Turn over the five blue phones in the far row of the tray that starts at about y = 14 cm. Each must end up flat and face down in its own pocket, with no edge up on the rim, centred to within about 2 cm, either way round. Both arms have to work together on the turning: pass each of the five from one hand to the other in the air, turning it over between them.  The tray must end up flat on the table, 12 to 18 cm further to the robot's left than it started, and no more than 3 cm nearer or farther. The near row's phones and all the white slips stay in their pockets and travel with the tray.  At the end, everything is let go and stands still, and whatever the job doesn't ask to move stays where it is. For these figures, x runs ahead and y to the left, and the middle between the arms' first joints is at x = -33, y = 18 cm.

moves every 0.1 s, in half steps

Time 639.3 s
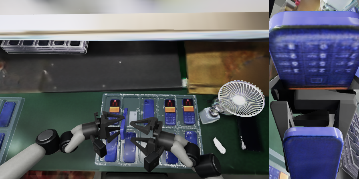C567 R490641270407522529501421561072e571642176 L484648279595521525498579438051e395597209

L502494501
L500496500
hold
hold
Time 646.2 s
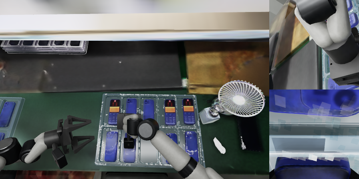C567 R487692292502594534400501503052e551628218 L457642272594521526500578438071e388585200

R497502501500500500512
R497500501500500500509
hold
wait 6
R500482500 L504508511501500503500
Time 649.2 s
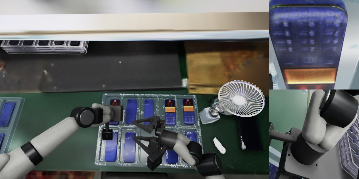C567 R492641271407521529501421561071e570643176 L465687300501594533400499504071e415597227

hold
hold
hold
hold
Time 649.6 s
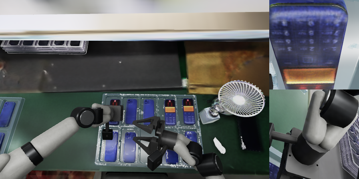C567 R492641271407521529501421561071e570643176 L465687301501594534400499504071e415597227

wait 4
L500502504
L501506509
L502508512
L502508512
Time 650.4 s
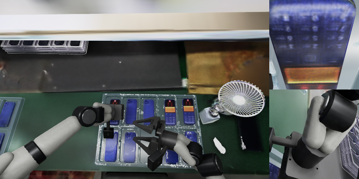C567 R492641271407521529501421561071e570643176 L466688303500594534400499503071e416598228

L502514505
L502518501
L499516497
L498508499
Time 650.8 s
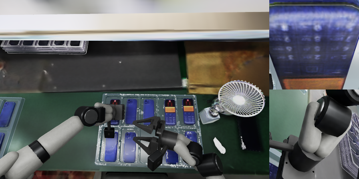C567 R492641271407521529501421561071e570643176 L466691303500594534400499504071e418600229

L500504500
L498504499498500499484
L498504499498500499484
L496506498498500499492
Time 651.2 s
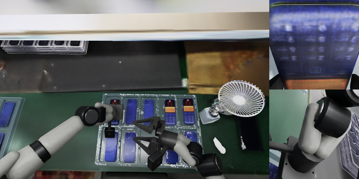C567 R492641271407521529501421561071e570643176 L467691303501594534400499504054e418600229

L496508498
L496506498
L496504500
L496502500500500500488
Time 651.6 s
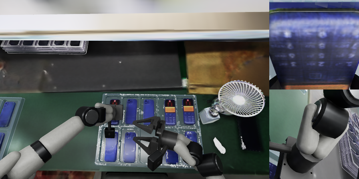C567 R492641271407521529501421561071e570643176 L466692303501594534400500504053e418600229

L496502500500500500488
L496502498498500499491
L496500498498500499491
L496500498500500500491
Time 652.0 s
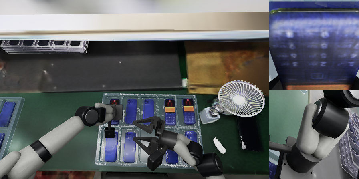C567 R492641271407521529501421561071e570643176 L466692303501594534400500504051e418600229

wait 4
L502488501
L501476498
L502444494497498497490
L502414494496498494490
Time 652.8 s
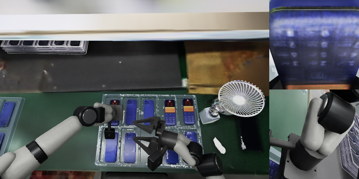C567 R492641271407521529501421561071e570643176 L468687301504595532400503503051e416598228

L507404488492490473490
L506410485487482455490
L497432481479478447490
L498444480478478445490
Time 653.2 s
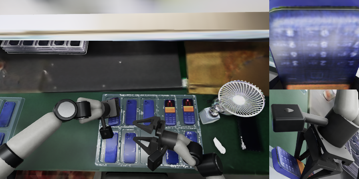C567 R492641271407521529501421561071e570643176 L470670298531592523407534489051e407591223

L509450473479480443490
L511458465477480442490
L510460467477480442490
L511458470477480442490
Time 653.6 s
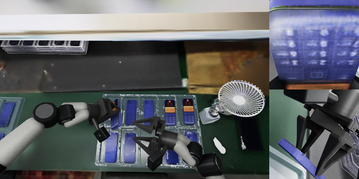C567 R492641271407521529501421561071e570643176 L473661292564575517432566468051e401592218

L511462470477480442490
L511464470477478442490
R491500501 L508468471477478442490
R482500501 L508468471478480440490
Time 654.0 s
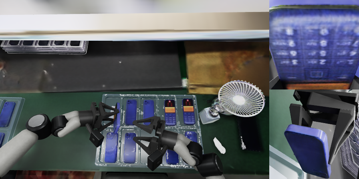C567 R492641271407521529501421561071e570643176 L476655287585550518464579451051e397595213

R465500500 L507472475481482448490
R451496503 L507474475484484456490
R461490505 L506478476488490471490
R475490507 L503484477493496482490
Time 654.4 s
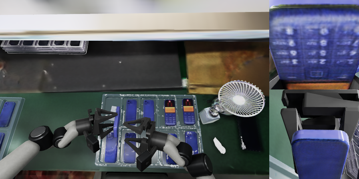C567 R484642271407522528500422562071e566645177 L477650282594524524496579439051e395599209

R489492506 L500488489498498490490
R492494503 L501490498
R497496503 L502492501
R497496503 L502492501
R497496503 L502494501
R497496503 L500494500
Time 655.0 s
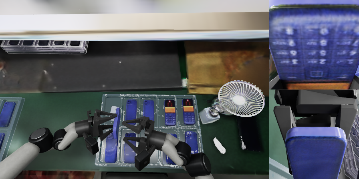C567 R483642271407522528501421562071e566645177 L477650281594522525498579438051e394599208

R499496502 L500494500
hold
hold
hold
R494502504
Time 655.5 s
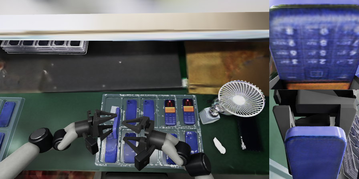C567 R483641271407521529501421561071e565646178 L477649281594521525499578438051e394599208

R490504509
R477508514499500502500
R469510517500502504500
R471506512
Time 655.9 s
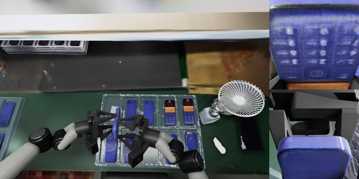C567 R478643273406520529502421561071e562647180 L477649281594521525499578438051e394599208

R482502506
R492500503500500500471
R497502501498500499471
R501504503498500499484
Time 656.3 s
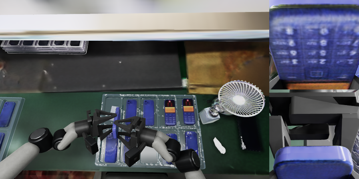C567 R476642274406519529503421561051e561647181 L477649281594521525499579438051e394599208

R501504503498500499492
R502504501498500499492
R502504501498500499492
R502504501
R502504501
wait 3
L503502499500500500521
L503500499500500500521
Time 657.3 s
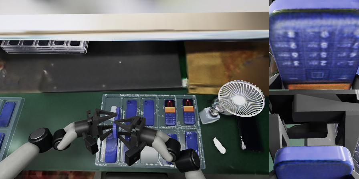C567 R476643274406519529503421562051e561647181 L477649281594521525499579438056e394599208

L500500500499500502515
R497494497
R499494497
R499496497
R499496497
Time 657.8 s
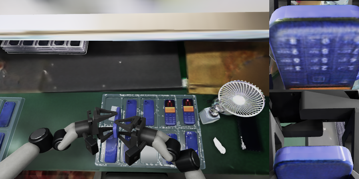C567 R476643274406520529503422562051e561647181 L477649281595521525499579438071e394599208

R498496499 L488502502
L478502501500496500500
R498502506502498494490 L451498498500490500500
R496506514506496487490 L428494495501484498500
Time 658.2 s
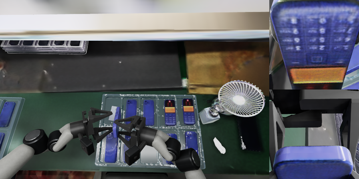C567 R476643275407522529500421561051e561647183 L471648281593522529500579439071e392596205

R492516523512490468490 L403488489499482497500
R490524524515484454490 L391486479499482497500
R488524528518480442490 L382484476498482499500
R487532529521480435490 L386480473498484499500
